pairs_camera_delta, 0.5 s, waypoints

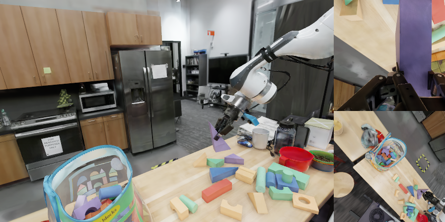R 234 124 776, -54 83 15, 1 18 -98, 32. Camera 585, -7 -96 -28

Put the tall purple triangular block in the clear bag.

position x=-153 y=-64 z=-147 rotation rx=-7.4 ry=+19.5 rz=-6.5 grip=-32
